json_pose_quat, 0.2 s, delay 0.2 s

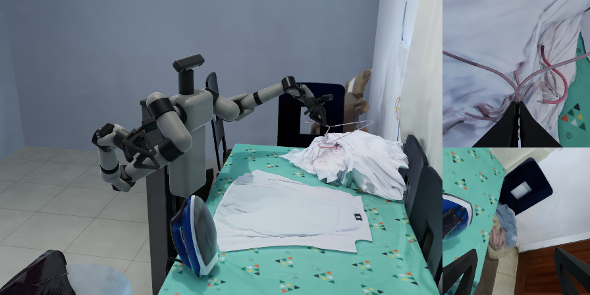R 224 -505 366, 94 -4 -34, 26 -54 80, 73. L 438 541 215, 64 -17 -74, -26 -97 0, 4. Base. Camera 997 -1577 880, -43 83 -34, 89 46 0
{"right": {"position": [0.224, -0.505, 0.366], "rotation": [0.293, 0.722, 0.382, 0.496], "gripper": 0.073}, "left": {"position": [0.438, 0.541, 0.215], "rotation": [0.046, 0.926, -0.123, 0.354], "gripper": 0.004}, "base": [0.000, 0.000, 0.000]}

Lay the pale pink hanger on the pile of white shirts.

{"right": {"rotation": [0.294, 0.722, 0.382, 0.496], "gripper": 0.074}, "left": {"position": [0.438, 0.540, 0.215], "rotation": [0.045, 0.926, -0.123, 0.353], "gripper": 0.000}, "base": [0.019, 0.004, -0.007]}
